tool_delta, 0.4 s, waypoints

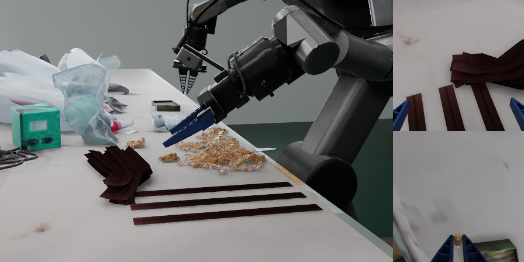R -39 220 1718, -15 99 2, -99 -15 0, 9. L -39 184 817, -81 59 3, 5 1 100, 101. Camera 311, 0 21 98, 100 0 0

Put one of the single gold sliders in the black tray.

R383562532478481543494
